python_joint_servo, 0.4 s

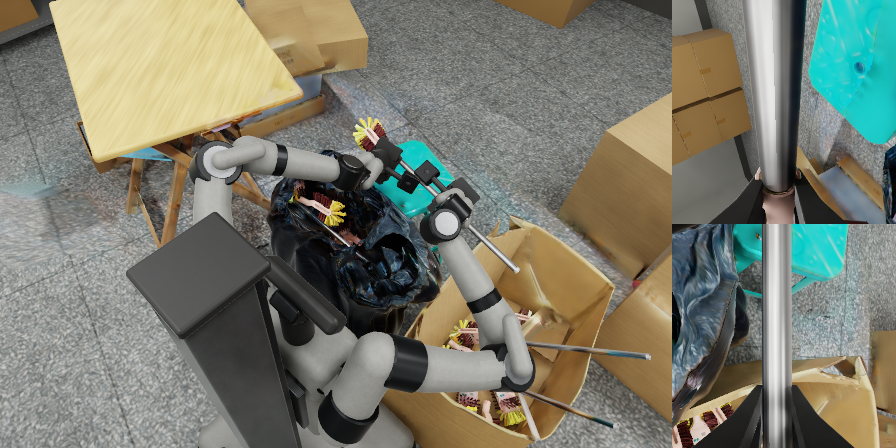R joints -59 32 -35 -133 -12 78 -72, 470 28 800, 45 42 -79, 89 -14 43, 14. L joints -124 50 -111 -106 35 36 -8, 500 214 798, 83 13 -54, -55 8 -83, 12. Camera -227 -322 1695, 42 43 -80, 72 -69 0
right.servo_j([-1.028, 0.566, -0.612, -2.327, -0.216, 1.353, -1.255])
right.gripper.move(0.014)
left.servo_j([-2.160, 0.865, -1.932, -1.847, 0.611, 0.631, -0.138])
left.gripper.move(0.012)

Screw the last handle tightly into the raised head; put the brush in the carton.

right.servo_j([-1.150, 0.504, -0.590, -2.046, -0.004, 1.347, -1.443])
right.gripper.move(0.000)
left.servo_j([-2.085, 0.903, -1.931, -1.913, 0.642, 0.662, 0.149])
left.gripper.move(0.000)
